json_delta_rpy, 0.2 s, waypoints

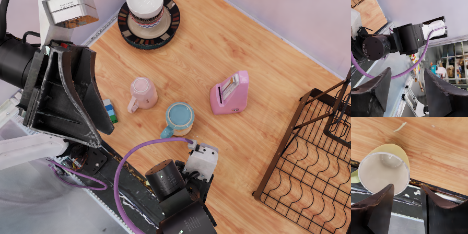R 123 -37 142, 35 12 -93, 35 -94 2, 36. L 115 122 457, 28 -94 -20, -40 -30 87, 47. Camera 132 2 763, 19 17 -97, 65 -76 0

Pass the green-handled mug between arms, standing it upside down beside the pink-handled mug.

{"right": {"position": {"x": 0.0, "y": 0.0, "z": -0.1}, "rotation": {"roll": -0.1, "pitch": 0.0, "yaw": 0.0}, "grip": 0.43}, "left": {"position": {"x": 5.3, "y": -15.6, "z": 10.9}, "rotation": {"roll": -6.0, "pitch": 9.7, "yaw": -3.7}}}
